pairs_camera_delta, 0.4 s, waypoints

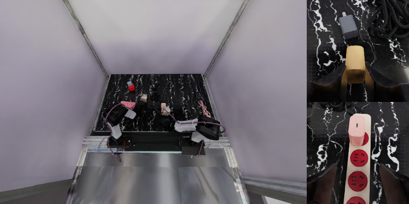R 96 111 973, -3 -60 80, 100 -6 -1, 75. L -81 6 1077, 26 -56 79, 96 24 -14, 27. Camera 964, -2 -50 -86

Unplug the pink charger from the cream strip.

R: position x=+2 y=-5 z=+30 rotation rx=+0.0 ry=+1.8 rz=+3.2 grip=+1 | L: position x=-1 y=-4 z=-18 rotation rx=-0.7 ry=+0.2 rz=-0.3 grip=+37
